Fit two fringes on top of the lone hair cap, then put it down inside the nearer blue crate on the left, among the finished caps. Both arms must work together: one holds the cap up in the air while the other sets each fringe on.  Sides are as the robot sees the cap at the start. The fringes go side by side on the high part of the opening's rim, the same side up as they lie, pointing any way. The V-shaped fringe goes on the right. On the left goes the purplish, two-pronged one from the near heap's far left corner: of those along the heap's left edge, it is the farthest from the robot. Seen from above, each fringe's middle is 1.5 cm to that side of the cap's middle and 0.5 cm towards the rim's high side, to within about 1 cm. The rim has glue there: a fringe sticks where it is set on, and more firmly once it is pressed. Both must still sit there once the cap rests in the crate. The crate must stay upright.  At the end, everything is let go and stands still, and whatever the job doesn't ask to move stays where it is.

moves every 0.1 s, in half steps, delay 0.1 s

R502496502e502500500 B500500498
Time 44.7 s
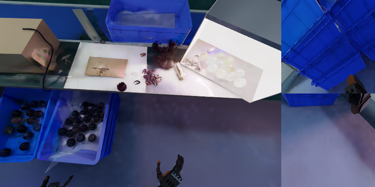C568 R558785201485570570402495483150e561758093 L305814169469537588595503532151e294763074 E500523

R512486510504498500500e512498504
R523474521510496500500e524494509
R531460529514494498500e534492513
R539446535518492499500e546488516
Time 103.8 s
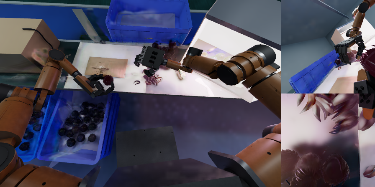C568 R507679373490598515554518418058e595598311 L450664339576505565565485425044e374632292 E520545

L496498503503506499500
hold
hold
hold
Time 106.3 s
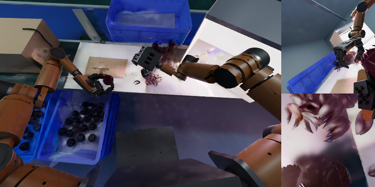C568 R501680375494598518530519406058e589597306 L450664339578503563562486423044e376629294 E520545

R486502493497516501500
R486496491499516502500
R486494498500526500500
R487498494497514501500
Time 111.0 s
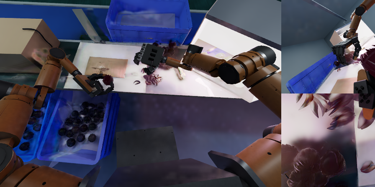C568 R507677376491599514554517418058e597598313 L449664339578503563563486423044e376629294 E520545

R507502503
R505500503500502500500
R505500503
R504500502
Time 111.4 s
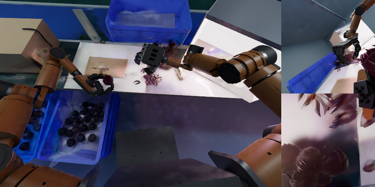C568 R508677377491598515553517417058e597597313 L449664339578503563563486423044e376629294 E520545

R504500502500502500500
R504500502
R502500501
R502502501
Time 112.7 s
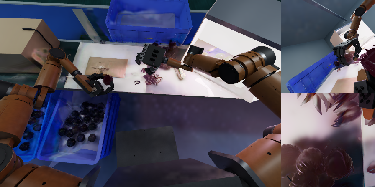C568 R509679377491598515552517416058e598599313 L449664339578503563563486423044e376629294 E520545

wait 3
R500502500
R500504500
R500506500
R500500500
R500500500
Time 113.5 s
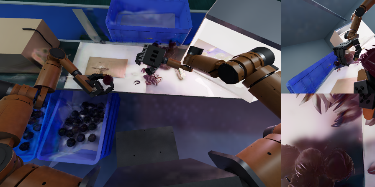C568 R509680377491598515552517416058e598599313 L449664339578503563563486423044e376629294 E520545

hold
R501500498
R501496498
hold
hold
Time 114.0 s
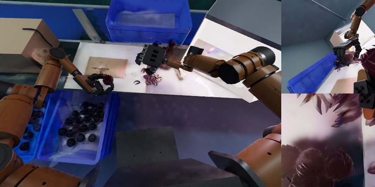C568 R509679377491598515552517416058e598599313 L449664339578503563563486423044e376629294 E520545

hold
R498502499
R496502500
R487502498
R478500496
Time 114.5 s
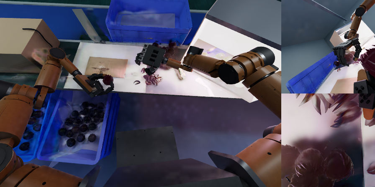C568 R507680377491598515552517416058e597600313 L449664339578503563562486423044e376629294 E520545

R476500495
R477500493
R475500492
R475502492
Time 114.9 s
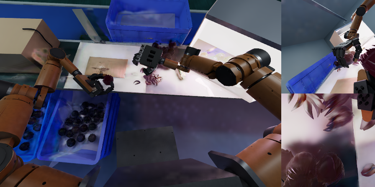C568 R502680376491598515552517416058e595601311 L450664339578503563562486423044e376629294 E520545

R478498491
R482494491
R488496497
R493486497
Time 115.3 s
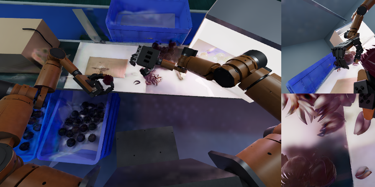C568 R498679375491598515552517416058e593601310 L450664339578503563562486423044e376629294 E520545

R495476496500498500500
R493482497502494501500
R491494496502494501500
R492498494502496501500
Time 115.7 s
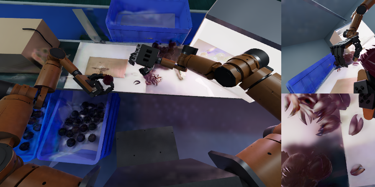C568 R497676374490598515555518418058e593600310 L450664339578503563562486423044e376629294 E520545

R492498494502494501500
R494498495
R495498496502496501500
R494498495
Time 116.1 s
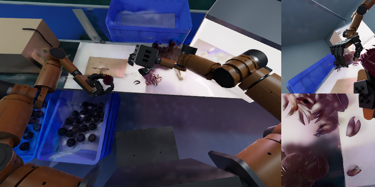C568 R495675372489598516557519420058e593601310 L450664339578503563562486423044e376629294 E520545

R495500497500498500500
R495498497
R497498496500496500500
R497498496
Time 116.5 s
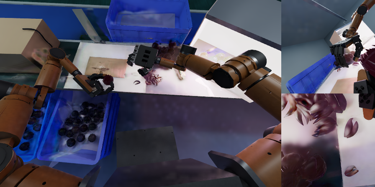C568 R494675371488598515559519422058e593602310 L450664339578503563562486423044e376629294 E520545

R496500498
R496498498502498501500
R496498498
R497500496500498500500
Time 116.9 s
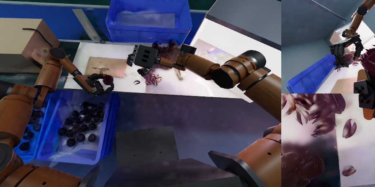C568 R494674371488598516560520423058e593603310 L450664339578503563562486423044e376629294 E520545

R495500496
R496498498502496501500
R496498498
R496500498
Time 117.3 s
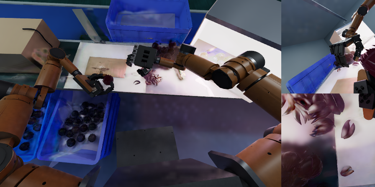C568 R493674371487598516562521424058e593604310 L450664339578503563562486423044e376629294 E520545

R497500496
hold
hold
hold
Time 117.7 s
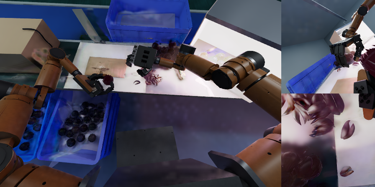C568 R493674370487598516562521424058e593604310 L450664339578503563562486423044e376629294 E520545

hold
R508502506
R517504510498502499500
R521504512498504499500
R517502510498504499500
R515502510498504499500
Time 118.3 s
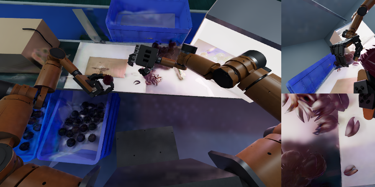C568 R497675372488598515560519423058e594603311 L449664339578503563562486423044e376629294 E520545

R510500507
R508500506500502500500
R511502505498504499500
R511502505
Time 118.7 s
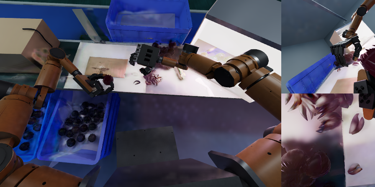C568 R499676374489598515558519421058e595602311 L449664339578503563562486423044e376629294 E520545

R510502507
R510502507501502498500
R509502504
R507500503500502500500
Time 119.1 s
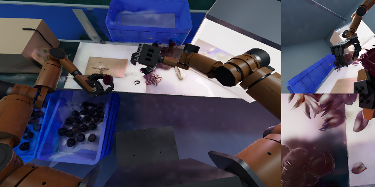C568 R501676375489598515558518420058e595601312 L449664339578503563562486423044e376629294 E520545

R506500505
R505500504498502499500
R505502503
R505500503
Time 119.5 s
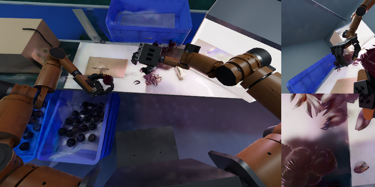C568 R502676376490598514557517419058e596601312 L449664339578503563563486423044e376629294 E520545

R505500503
R504502502
R504504502500502500500
R504504502
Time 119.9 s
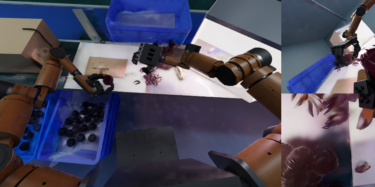C568 R503677376490598515556518419058e596601312 L449664339578503563563486423044e376629294 E520545

R502502501
R504502502
R504504502
R502504501
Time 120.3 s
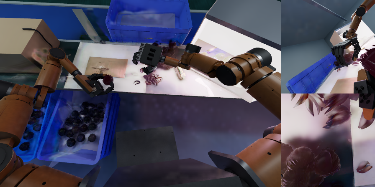C568 R504677377490598514556518419058e596601312 L449664339578503563563486423044e376629294 E520545

R502504501500502500500
R504504502
hold
hold
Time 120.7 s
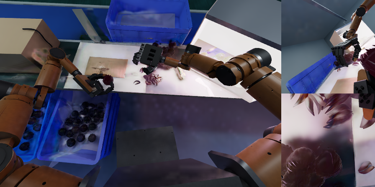C568 R504678377490598515555518418058e596601312 L449664339578503563563486423044e376629294 E520545

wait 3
R501502503
R501504503
R500504500
R501504498
R500504500
